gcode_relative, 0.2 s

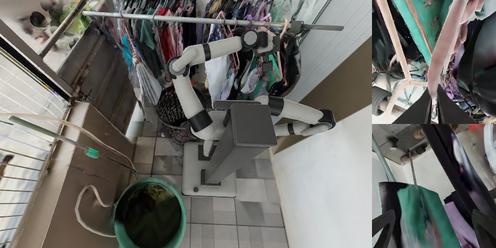R 242 -195 628, 78 -3 -62, 32 87 37, 89. L 339 -188 1081, 59 -37 -72, 13 92 -37, 5. Camera -343 175 1606, 45 3 -89, 3 -100 -2

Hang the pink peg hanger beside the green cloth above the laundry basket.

T2 G91 G1 X-7.2 Y0.1 Z8.3 A0.0 B0.0 C0.0 S0.0
